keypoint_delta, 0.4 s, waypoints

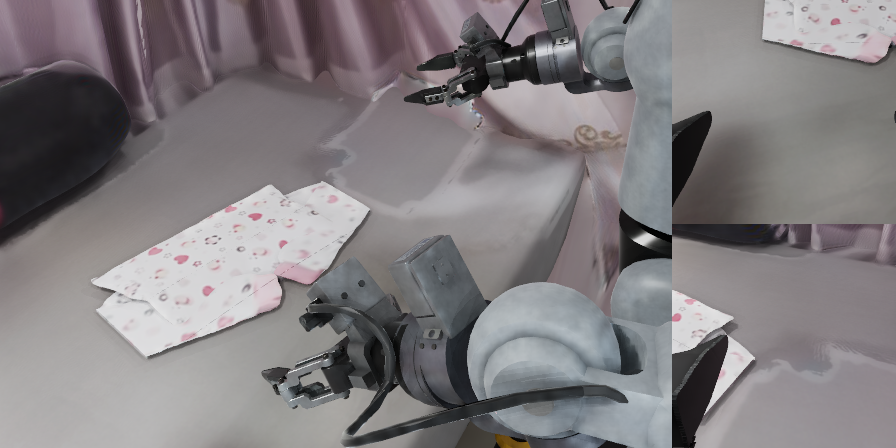R 114 543 1010, -90 34 27, 27 -5 96, 92. L -34 539 483, -57 58 58, 70 -2 71, 98. Camera 719, 0 63 78, 100 0 0

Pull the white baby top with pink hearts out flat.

R438512507534540472479525444
